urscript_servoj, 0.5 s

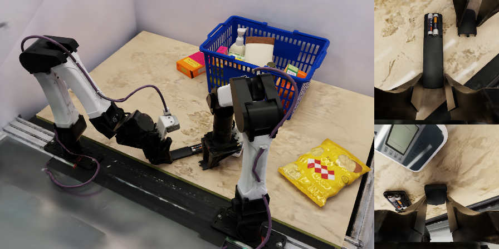R joints 42 97 56 -49 0 81, 179 -101 15, -2 -1 -100, -64 -77 2, 37. L joints -78 81 20 19 -32 -24, 133 28 19, 63 -52 -57, -64 -77 -1, 38. Camera -598 -443 950, 65 35 -68, 48 -88 0
servoj([0.7274, 1.7001, 0.9692, -0.8469, 0.0077, 1.4186]) # right
rq_move(148) # right
servoj([-1.3671, 1.4121, 0.3486, 0.3399, -0.5518, -0.4113]) # left
rq_move(145) # left

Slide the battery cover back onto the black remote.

servoj([0.7357, 1.6823, 1.1836, -1.0807, 0.0081, 1.4276]) # right
rq_move(255) # right
rq_move(255) # left
